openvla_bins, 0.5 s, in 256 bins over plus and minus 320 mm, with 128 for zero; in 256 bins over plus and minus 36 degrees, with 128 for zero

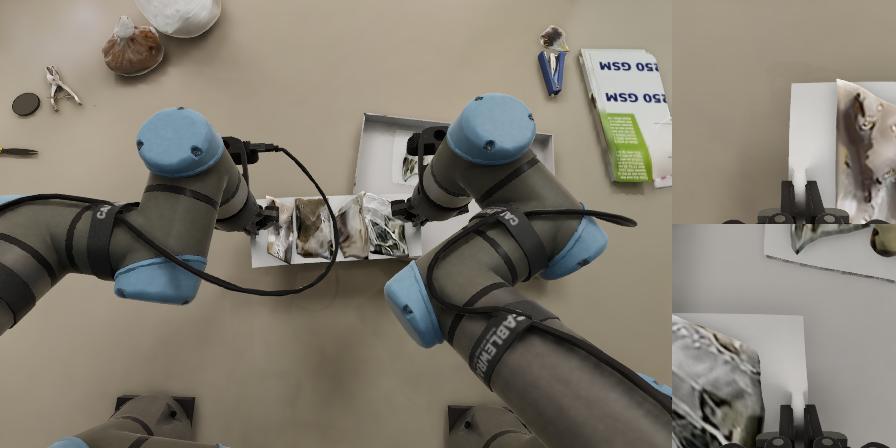R 157 -8 632, 0 27 96, 100 -6 1, 9. L -159 9 630, 1 28 96, 100 -5 1, 9. Camera 695, -1 -28 -96

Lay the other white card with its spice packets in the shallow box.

140 129 128 128 129 133 0 139 126 129 128 128 132 0
